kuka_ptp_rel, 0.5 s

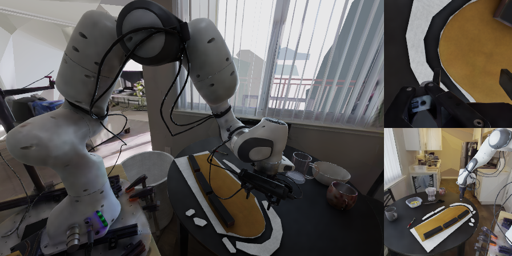R joints -36 35 8 -116 -10 150 -35, 526 -283 117, 0 -2 -100, -25 97 -2, 77. Camera 57 -507 627, 52 76 -39, 83 -56 0

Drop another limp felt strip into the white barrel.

PTP_REL {A1 -2.27, A2 12.09, A3 -0.95, A4 12.78, A5 -0.65, A6 -0.69, A7 -3.73}
GRIP(77.0)
